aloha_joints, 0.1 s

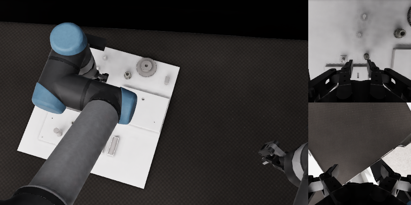R joints -203 -116 116 -89 -91 17, 328 -247 310, -1 -1 -100, -64 -77 1, 85. L joints -195 -64 104 -130 -90 -1, 606 222 60, 1 0 -100, -24 -97 0, 30. Camera 239 20 1111, 28 1 -96, 4 -100 0
[-3.412, -1.115, 1.808, -2.275, -1.566, -0.024, 0.35, -3.542, -2.032, 2.031, -1.560, -1.584, 0.289, 1.00]

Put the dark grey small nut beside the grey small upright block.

[-3.440, -1.099, 1.794, -2.271, -1.566, -0.053, 0.35, -3.542, -2.032, 2.031, -1.560, -1.584, 0.289, 1.00]
